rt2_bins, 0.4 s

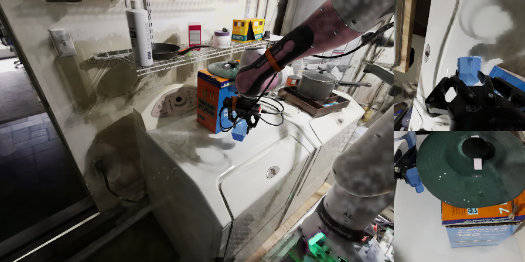R 447 -50 75, -2 -1 -100, 92 38 -2, 59. Camera 1 537 564, 65 -49 -58, -59 -80 2

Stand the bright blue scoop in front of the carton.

0 133 147 120 128 128 128 200
